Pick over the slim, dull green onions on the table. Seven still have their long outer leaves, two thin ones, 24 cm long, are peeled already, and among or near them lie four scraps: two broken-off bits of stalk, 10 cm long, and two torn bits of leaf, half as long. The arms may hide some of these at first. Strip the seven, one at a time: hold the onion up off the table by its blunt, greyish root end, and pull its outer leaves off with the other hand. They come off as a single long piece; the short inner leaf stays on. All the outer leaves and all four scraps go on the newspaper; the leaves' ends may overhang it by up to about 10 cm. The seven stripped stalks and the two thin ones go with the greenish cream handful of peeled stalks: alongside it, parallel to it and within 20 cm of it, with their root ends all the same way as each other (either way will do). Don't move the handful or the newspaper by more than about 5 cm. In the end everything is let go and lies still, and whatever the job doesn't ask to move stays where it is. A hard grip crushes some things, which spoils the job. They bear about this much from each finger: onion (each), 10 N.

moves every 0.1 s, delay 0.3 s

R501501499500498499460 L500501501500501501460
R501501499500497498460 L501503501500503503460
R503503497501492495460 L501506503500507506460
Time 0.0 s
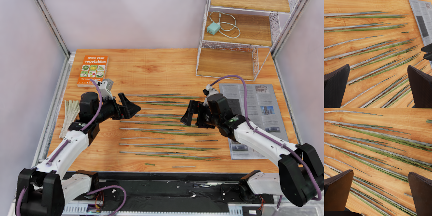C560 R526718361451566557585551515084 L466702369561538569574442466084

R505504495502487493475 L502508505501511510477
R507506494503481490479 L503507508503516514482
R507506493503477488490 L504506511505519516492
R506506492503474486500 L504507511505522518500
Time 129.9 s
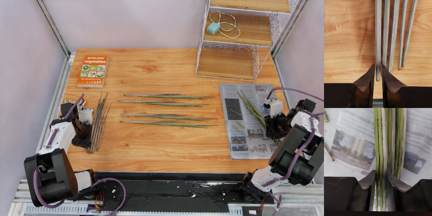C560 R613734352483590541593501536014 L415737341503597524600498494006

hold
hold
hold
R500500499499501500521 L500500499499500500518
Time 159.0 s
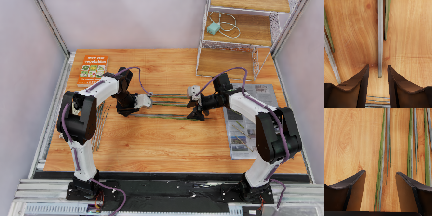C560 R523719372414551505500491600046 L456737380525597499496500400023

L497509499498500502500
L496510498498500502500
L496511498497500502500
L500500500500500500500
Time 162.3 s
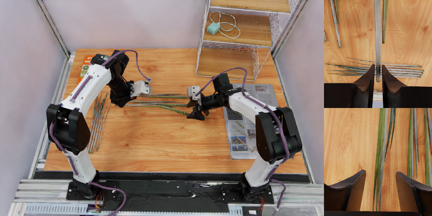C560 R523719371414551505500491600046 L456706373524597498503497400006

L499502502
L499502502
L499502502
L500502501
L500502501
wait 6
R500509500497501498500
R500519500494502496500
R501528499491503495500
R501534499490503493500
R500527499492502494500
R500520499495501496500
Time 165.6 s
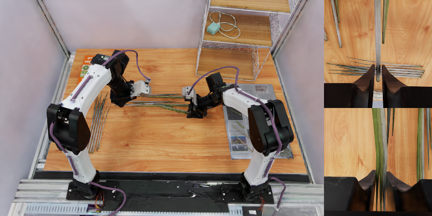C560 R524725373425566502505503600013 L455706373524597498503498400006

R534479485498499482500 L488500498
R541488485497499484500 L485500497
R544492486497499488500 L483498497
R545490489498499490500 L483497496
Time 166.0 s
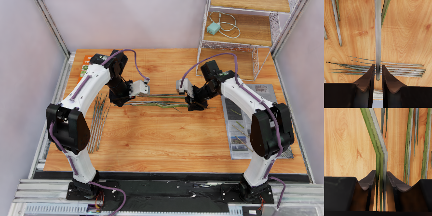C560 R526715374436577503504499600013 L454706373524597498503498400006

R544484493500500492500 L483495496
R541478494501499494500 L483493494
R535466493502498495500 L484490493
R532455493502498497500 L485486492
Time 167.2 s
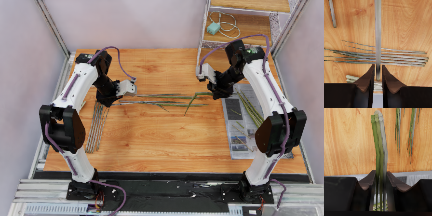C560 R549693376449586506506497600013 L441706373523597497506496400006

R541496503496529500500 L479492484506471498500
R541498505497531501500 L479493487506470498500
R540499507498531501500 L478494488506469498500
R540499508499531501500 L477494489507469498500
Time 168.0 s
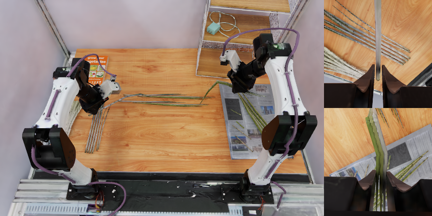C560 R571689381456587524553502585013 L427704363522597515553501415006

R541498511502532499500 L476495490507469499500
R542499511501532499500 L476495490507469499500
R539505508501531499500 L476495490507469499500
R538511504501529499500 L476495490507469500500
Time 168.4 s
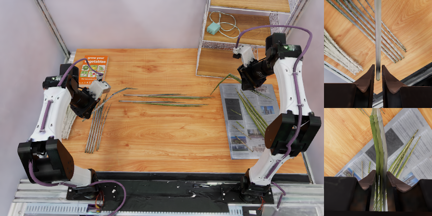C560 R580690385464587534572503569013 L421704359518596523572503431006

R532524494501524499500 L477496490506469500500
R527531485502520498500 L477496491506470500500
R520521485504514498500 L483496494506477500500
R518515483507510496500 L485498495506480500500
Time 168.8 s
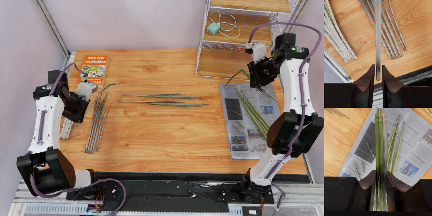C560 R591694387476588541589503546013 L413704354509595530590505457006

R519513482510507495500 L487500496506482501500
R520521474509506495500 L486501495506481501500
R522524469508505495500 L488509495505484501500
R523522472509503493500 L491516495505487501500
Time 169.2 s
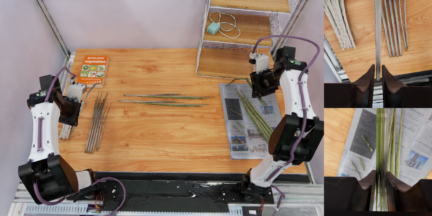C560 R594703381480589542593503538013 L409704351504594533597505474006

R523522473510501492500 L494522496505489501500
R519516480509500493500 L495517499505492502500
R520516481508499493500 L497520501506494502500
R520518481507499494500 L498526502506495503500
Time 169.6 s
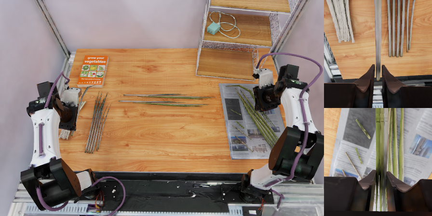C560 R598712370485588545595500532013 L407709348500594534599504487006

R520525476506499494500 L500536500505496502500
R515520480505499496500 L499526502505497502500
R510518486504498498500 L498522505504497502500
R506515493503497499500 L498518508504498502500
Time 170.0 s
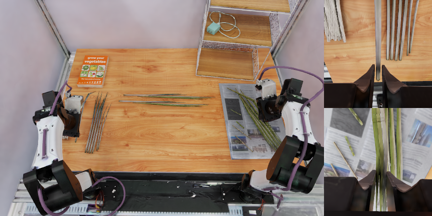C560 R604720362490587548595495530013 L409721343500595532600503492006

R504518492501497500500 L499520505502498501500
R503520490499498501500 L500521503500498500500
R502516492 L500513504
R500517493498498503500 L499510505500499501500
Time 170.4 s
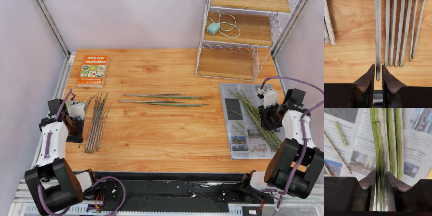C560 R606724358491587548595493531013 L409729342500595531600502493006

R499517494498498504500 L500508504499499500500
R498518493497499504500 L500509503498499500500
R498517493497499504500 L500509501497499500500
R497516493497499504500 L500508501498499500500
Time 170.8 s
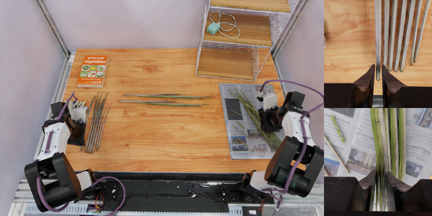C560 R607728357490588546595494532013 L409733342501596529600501493006

R497513494498499503500 L500505502
R497513493498499503500 L500505502499499500500
R497513493498499503500 L500504501
R498512494499499503500 L500503501
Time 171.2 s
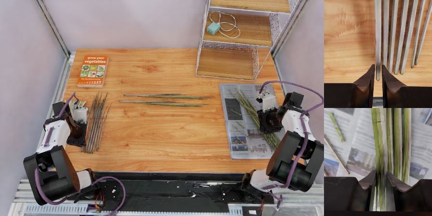C560 R607731356488590543595497532013 L410735341502597525600499493006

R497511494499499503500 L500502502
R498508494 L500501502
R498506494 L500500503
R498506494 L500500502
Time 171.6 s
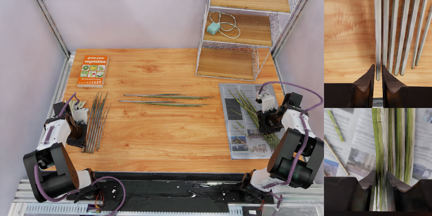C560 R606732356487590541595499532013 L410736341503597523600499493006

R498506494 L500500502
R498506494
R498504497
hold
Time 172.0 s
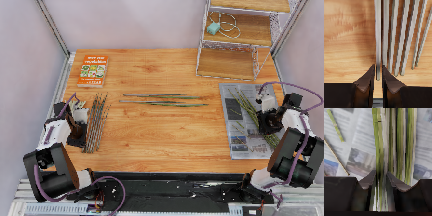C560 R606733356487590541595500532013 L410737341503597523600499493006

hold
hold
hold
hold
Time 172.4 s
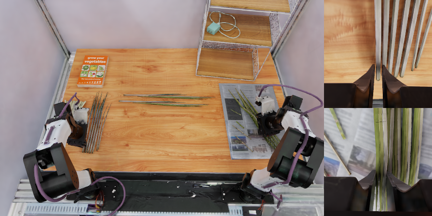C560 R606734355485590540594501533013 L410737341502597524600499494006

hold
R500499499500501500521 L500499500500500500518
R500499499500501500521 L500500500500500500518
R500499499500501500516 L500500500500500500514
hold
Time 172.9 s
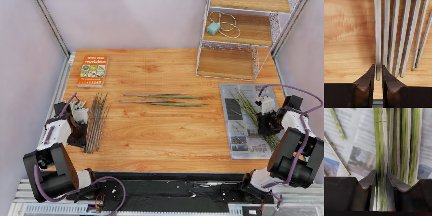C560 R606734355485590541594501533015 L410737341502597524600499494008

hold
hold
hold
R500494500501498500500 L501497501500502500500
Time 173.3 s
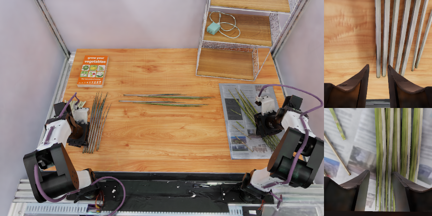C560 R606734355485590541594501533034 L410737341502597524600500494023

R499489501501497501500 L502493502500504500500
R495478502503492503500 L504485506500509500500
R491468504504487505500 L506477509500514500500
R481459510506481506512 L509470517500520500500
R472457514508477507512 L513468522501525500500
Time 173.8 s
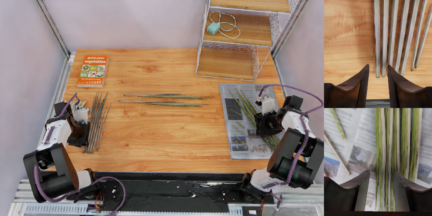C560 R606734354484590541594501533034 L410737341502597524600499493023

R472468509505480507510 L512477516500521500500
R463478509504480508500 L516487515498521499500
R456484511504480508500 L517493515497520498500
R455486514505480507500 L518494519497520498500
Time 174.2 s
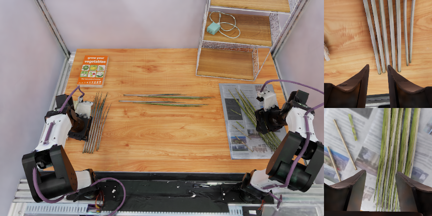C560 R602723357474586544588503547045 L413728348504596526597503474023

R453486518506480507500 L519494525499521498500
R454486520507480507500 L520495527500521498500
R455487521507481507500 L520496527500521498500
R454488523507481508500 L521497528500521498500
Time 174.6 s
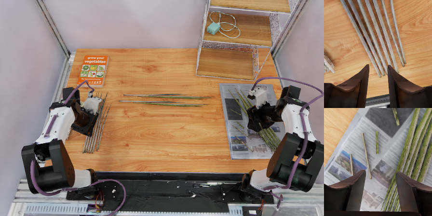C560 R592722359463583541580507560046 L417727352508597523592502460023

R453489525508481508500 L521497529500521499500
R455490526508481508500 L521496529500521498500
R453490527509481508500 L521497529500522498500
R452489528509480508500 L521497529500522498500
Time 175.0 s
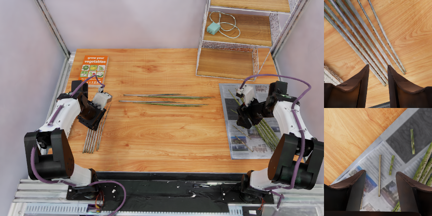C560 R579719363451579537568508573046 L422727359512597521583502444023

R453490527509481508500 L521498527500521498500
R452489527509480508500 L523498527499522498500
R451489526509480508500 L523498527499522498500
R452489525509481508500 L522498526499522498500
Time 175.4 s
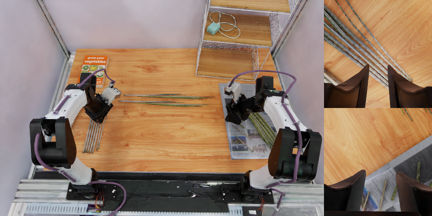C560 R566718368440574531554508584046 L428726368515597519570503429023

R450490525509480509500 L522499525499522498500
R450492524509480509500 L522500524498523498500
R451493524508481509500 L521500524498522498500
R450495523509480509500 L522502524498523498500
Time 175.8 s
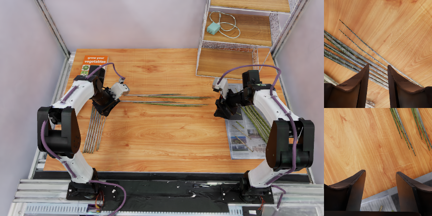C560 R552717374430568523537506593046 L434726378518597516554504416023

R449496523509480509500 L522504522498523498500
R450497522509480509500 L521505521498522498500
R452498520508481509500 L522509521498522498500
R456499517508482509500 L520510519498522498500
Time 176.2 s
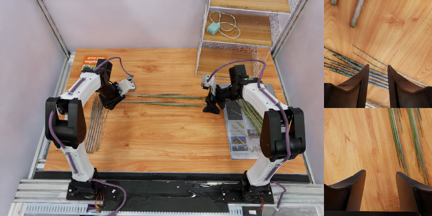C560 R539717380423562514520503598046 L440727386521597513537505407023

R461499514507484508500 L519511517497520498500
R468498511506487507500 L515509512497517498500
R472497509505489506500 L514507510497515498500
R476497507504490505500 L512507507497513498500
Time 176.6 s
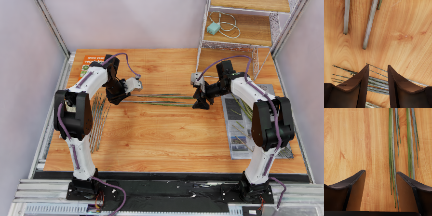C560 R529718384419558506507499600046 L444729393522597510521505402023

R479497507503491505500 L512506507497512498500
R480499504502492504500 L511507505497511497500
R482500501501493504500 L510506504497510497500
R484501499500494503500 L508505502497508497500
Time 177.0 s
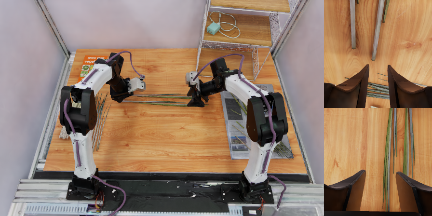C560 R523718388416555502499494600046 L448731397522597507509505400023

R486500499500494503500 L508504503497508497500
R487499500500495503500 L509505503497508497500
R488499500499495503500 L510505503497507497500
R489499498499496502500 L508505500497506498500
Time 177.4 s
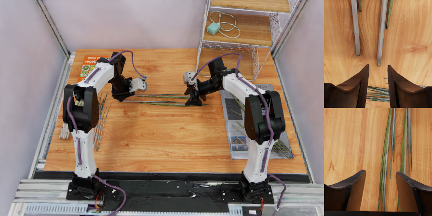C560 R522719388416554501496493600046 L449733399523597505503505400023

R489499498499496502500 L507504498497505498500
R490500497499496502500 L506502498497504497500
R491500497499496502500 L505502498497503497500
R494501498499498501500 L504502498497503497500
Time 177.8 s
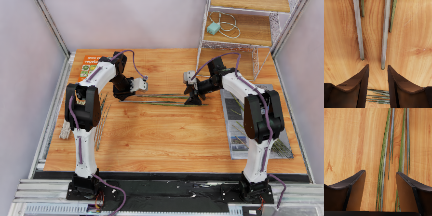C560 R521719389415553500495492600046 L450734400523597504499505400023

R498500498 L504502498497503498500
L503502498497502498500
L502502498
L501501498
